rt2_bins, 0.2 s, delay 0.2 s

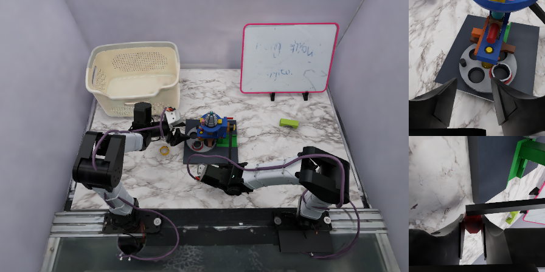R 194 -77 40, 64 -1 -77, 77 -4 64, 24. L 339 117 89, 29 -91 -30, -96 -29 -5, 56. Camera -168 55 940, 49 -1 -87, -1 -100 1

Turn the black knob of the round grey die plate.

0 128 128 128 128 128 128 255 135 124 128 130 130 126 99
